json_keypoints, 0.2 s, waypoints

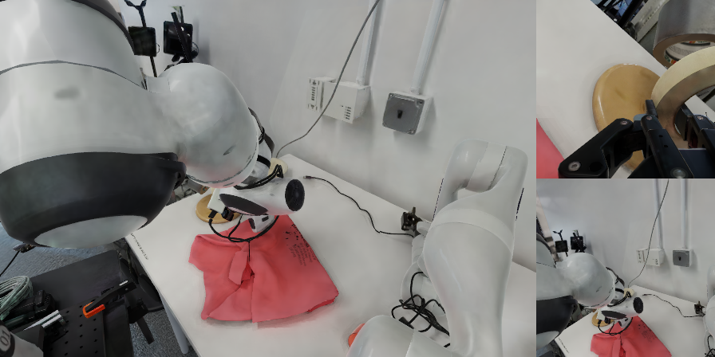R 520 262 82, -18 84 -51, 67 48 56, 22. Camera 292 -408 598, 43 73 -53, 86 -50 0
{"arm": {"points": [541.6, 161.5, 142.9, 505.7, 252.2, 70.0, 533.8, 272.6, 93.6]}}

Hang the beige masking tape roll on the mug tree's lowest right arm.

{"arm": {"points": [541.7, 161.5, 142.9, 511.5, 256.4, 74.8, 528.1, 268.4, 88.7]}}
